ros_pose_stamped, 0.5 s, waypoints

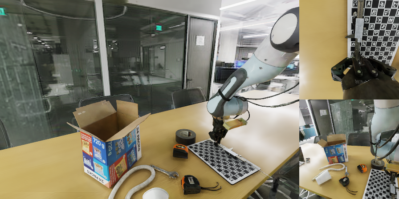R 590 -228 22, -1 0 -100, -2 100 0, 16. Camera 58 430 526, 88 -38 -29, -40 -92 -2
pose: {position: {x: 0.5898, y: -0.2282, z: 0.0219}, orientation: {x: 0.012, y: -1.000, z: 0.001, w: 0.003}}
gripper: {position: 0.0164}

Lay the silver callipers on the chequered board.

pose: {position: {x: 0.5884, y: -0.2278, z: 0.0218}, orientation: {x: 0.012, y: -1.000, z: 0.001, w: 0.003}}
gripper: {position: 0.0383}
